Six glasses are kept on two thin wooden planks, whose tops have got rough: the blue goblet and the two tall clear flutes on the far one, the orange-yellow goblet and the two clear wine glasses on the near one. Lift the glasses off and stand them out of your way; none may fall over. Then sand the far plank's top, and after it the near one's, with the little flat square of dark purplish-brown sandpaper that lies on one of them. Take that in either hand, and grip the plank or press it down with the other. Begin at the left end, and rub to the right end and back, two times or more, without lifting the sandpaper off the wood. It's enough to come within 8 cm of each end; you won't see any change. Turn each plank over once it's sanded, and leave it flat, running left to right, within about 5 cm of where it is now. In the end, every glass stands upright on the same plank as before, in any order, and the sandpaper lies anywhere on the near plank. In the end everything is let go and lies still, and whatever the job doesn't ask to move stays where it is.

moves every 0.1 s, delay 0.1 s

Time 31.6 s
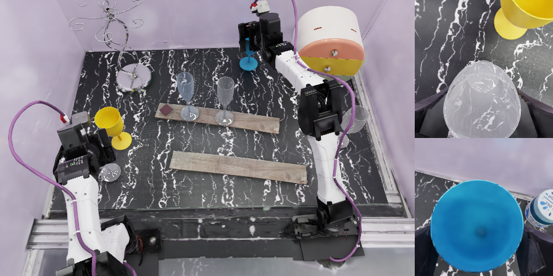C561 R534703466472539588595500530078 L412705347475573564593500536067

L500497501
hold
hold
hold
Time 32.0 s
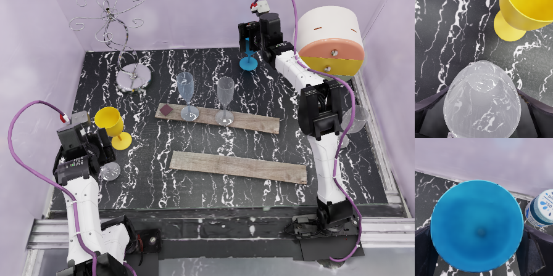C561 R534703466472539588595500530078 L411705347474572565593500536067

hold
R500503499 L500503500
R500506498 L500506500
R500509497 L500510500
R500508497 L500514499
R500503498 L500513499
R501506495 L500512500
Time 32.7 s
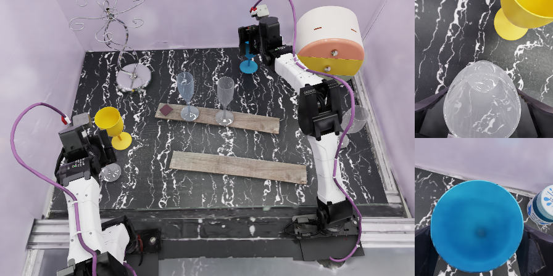C561 R534707466472539588595500530078 L412707347475572564593501536067

R501506493 L500507501
R502506492497500499490 L499504502
R501506492496500499490 L500503500
R502506492495500499490 L500503500
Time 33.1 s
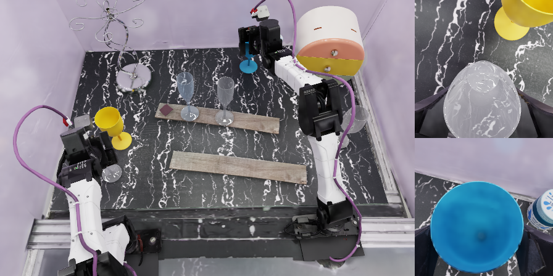C561 R534707467472535589595500530078 L411709347474571565593501536067

R502506492495500499514 L500504499499500500526
R502506492495500499513 L500504499499500500526
R502506492495500499512 L500504499499500500522
R500497496 L501505498
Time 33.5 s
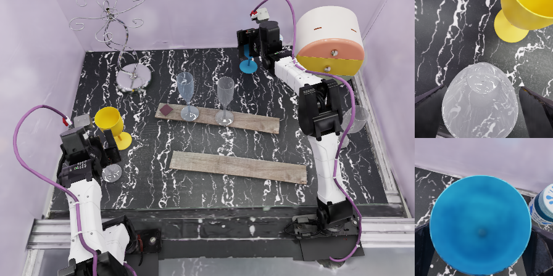C561 R535712464473541587595500530090 L411709348474570566593501536090

R499487501 L501504497
R498483503504500501500 L501503498
R498482503504499501500 L501502498
R498482503504500501500 L500502498
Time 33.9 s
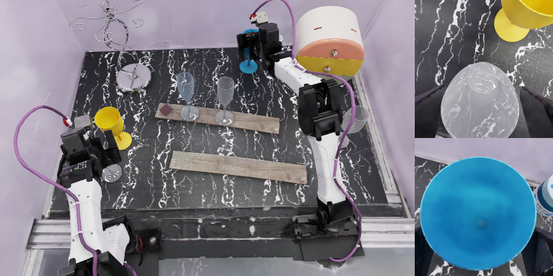C561 R535713464473543586595500530090 L411709348474571566593501536090

R498483503504500501500 L501502498
R499479500504500501500 L502497495
R500477497504500501500 L503493493
R503467488 L506480484
R506462478 L509466478
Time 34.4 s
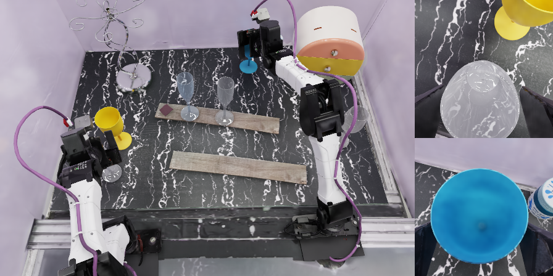C561 R535707464472540587595500530090 L412710347474572565593501536090

R509456466 L512446470
R511453460 L514434464
R506460451495498499500 L524436472501503499500
R499471444493496498500 L535445482500506498500
